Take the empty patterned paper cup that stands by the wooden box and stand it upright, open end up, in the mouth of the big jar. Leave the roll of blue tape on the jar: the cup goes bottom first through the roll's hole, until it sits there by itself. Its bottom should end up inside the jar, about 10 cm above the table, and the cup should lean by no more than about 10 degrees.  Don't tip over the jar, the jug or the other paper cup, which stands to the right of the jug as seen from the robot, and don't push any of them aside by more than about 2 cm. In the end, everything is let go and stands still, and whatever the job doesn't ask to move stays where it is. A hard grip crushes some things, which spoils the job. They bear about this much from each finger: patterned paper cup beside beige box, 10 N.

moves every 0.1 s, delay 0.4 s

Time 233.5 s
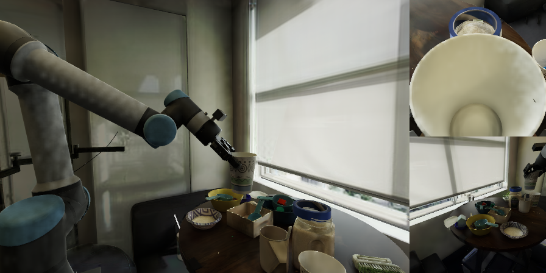C503 R528531400569570483477500403079

R567497485
R570499484499500499500
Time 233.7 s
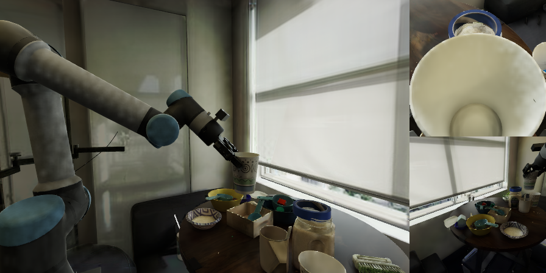C503 R532531399569571483477499403079

R569500484
R558506486
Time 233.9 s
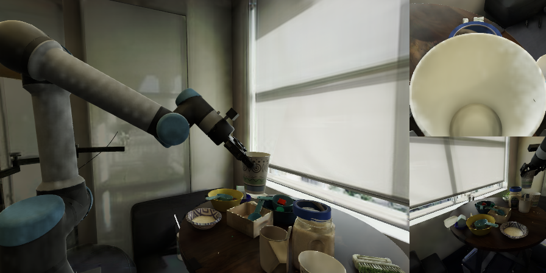C503 R540530398569571483477499403079

R550508489
R533516493
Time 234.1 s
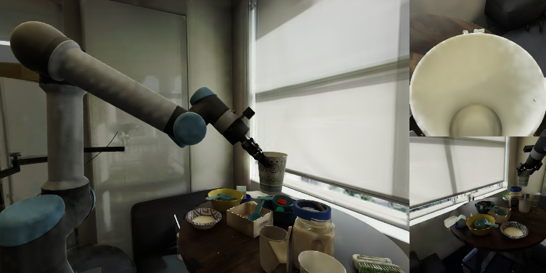C503 R556530394569570483477499403079

R523520495
R509525498
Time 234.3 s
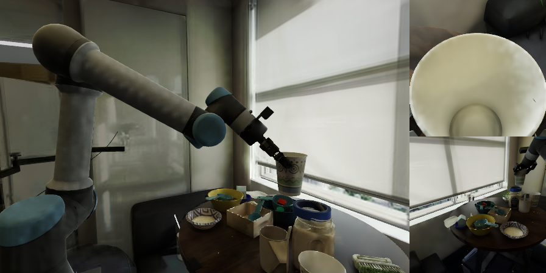C503 R567530391569570483477499403079

R504525499
R500525500
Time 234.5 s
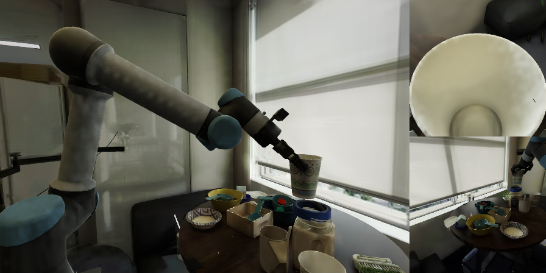C503 R573532390569570483477499403079

R500525500
R499525500
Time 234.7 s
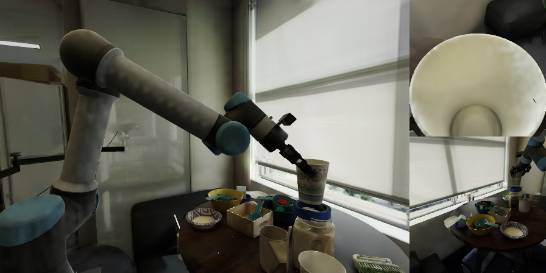C503 R576536389569570483477499403079

R499525500
R499524500
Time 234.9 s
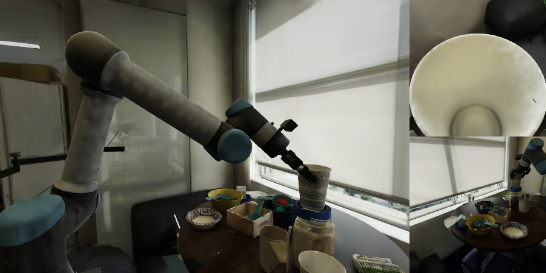C503 R577540389570570483477499403079

R499523500
R499520500
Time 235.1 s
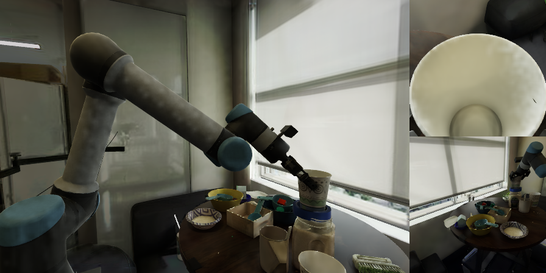C503 R577544389570570483477499403079

R499518500
R499514500
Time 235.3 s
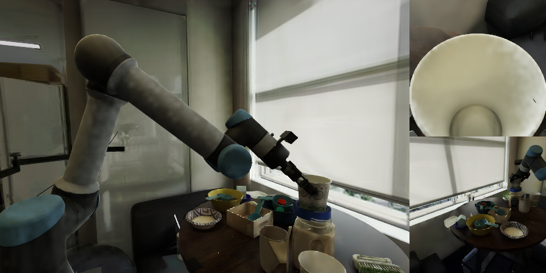C503 R577548389570570483477499403079

R499513500
R499508500
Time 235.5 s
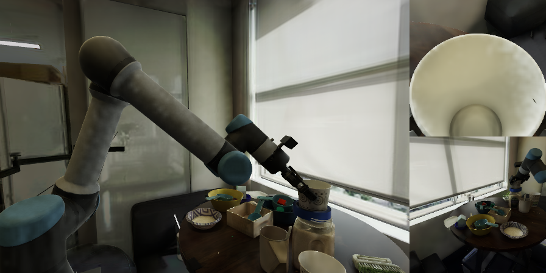C503 R577553389570570483477499403079

R499505500
R498503500
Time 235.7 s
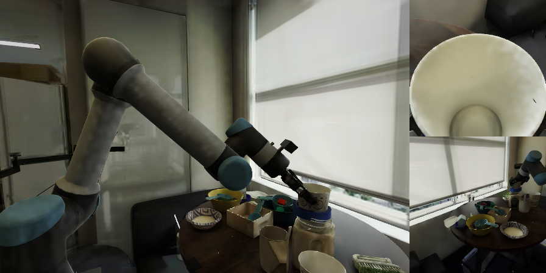C503 R577555389570570483477499403079

R498503500
R499502500
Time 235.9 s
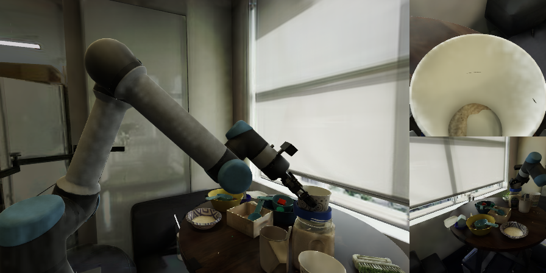C503 R577557389570570483477499403079

hold
hold
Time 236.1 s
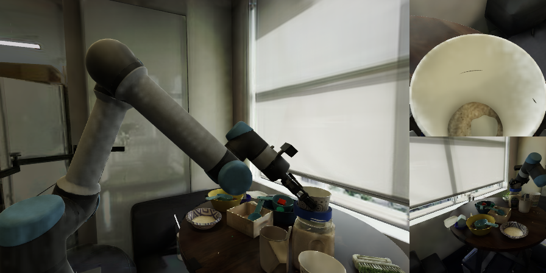C503 R577557389570570483477499403079

hold
hold
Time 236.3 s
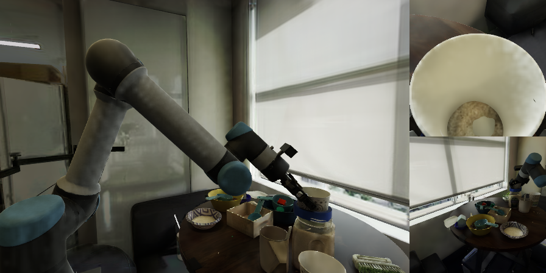C503 R577557389570570483477499403079

R500500500500500500506
R499500500500500500506
R494498501500500500505
R490496502
R479486505
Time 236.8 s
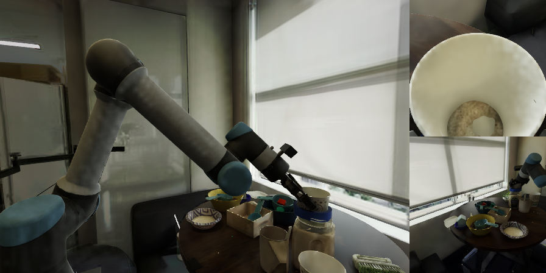C503 R577557389569570483477499403080

R470478508
R465469509
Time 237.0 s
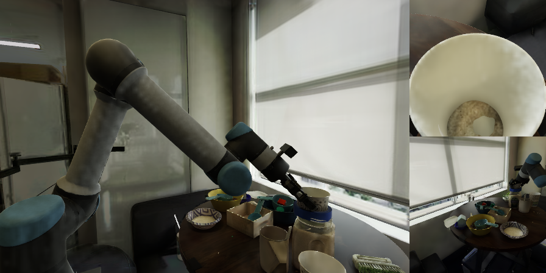C503 R576557389569570483477499403085

R467466508
R476471506
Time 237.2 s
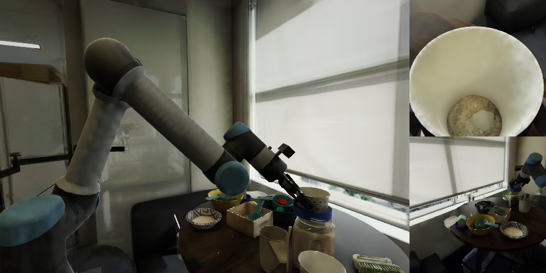C503 R574557390569570483477499403085

R484478504
R493489502
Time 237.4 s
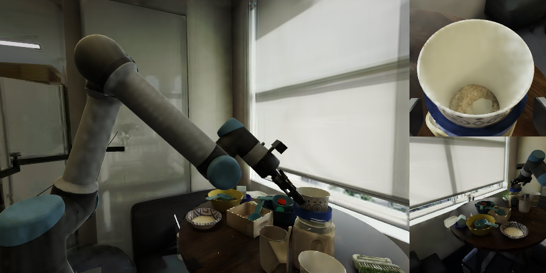C503 R569553391569570483477499403085

R497493501
R499497501
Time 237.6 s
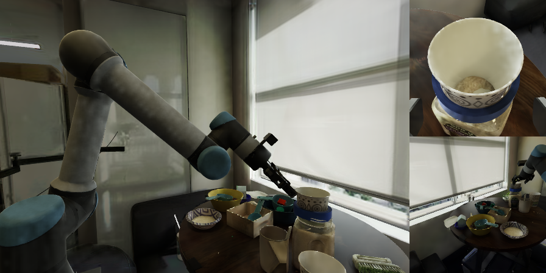C503 R563548392569570483477499403085

R500497501
R500496501
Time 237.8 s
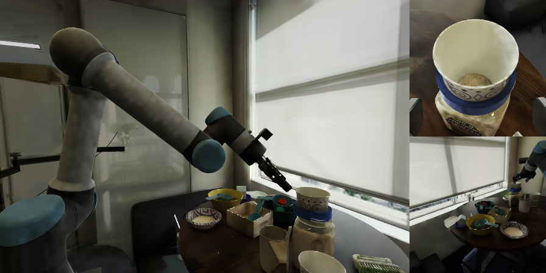C503 R560544393569570483477499403085

R500496500
R500497500
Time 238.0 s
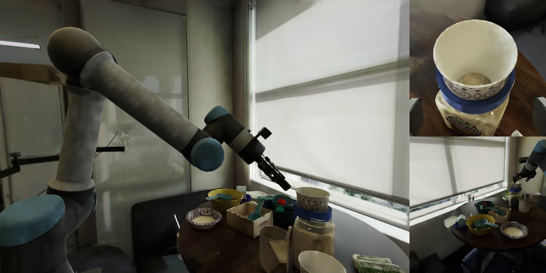C503 R560545393569570483477499403085

R500498500
hold
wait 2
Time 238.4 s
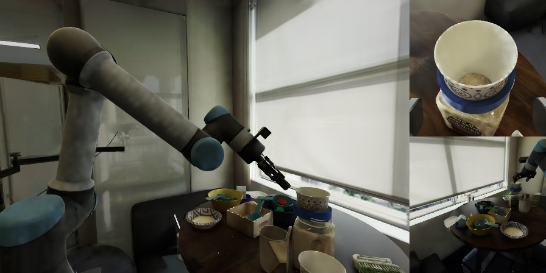C503 R560544393569570483477499403085

hold
hold
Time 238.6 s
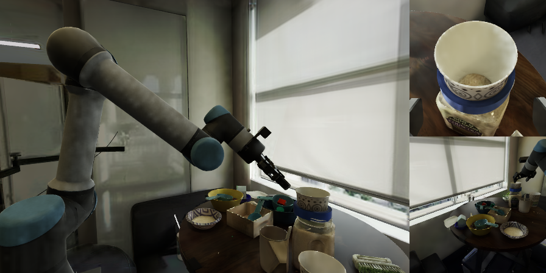C503 R560544393569570483477499403085

hold
hold
